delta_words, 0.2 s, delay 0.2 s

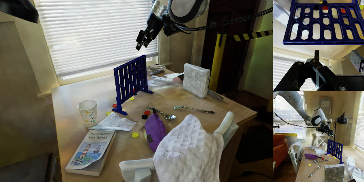R 15 183 789, -46 82 34, -59 0 -81, 62. Camera 510, -3 47 88, 100 6 0

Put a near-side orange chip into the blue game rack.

R left 2 up 1 away 1 tipaway 0 open 1
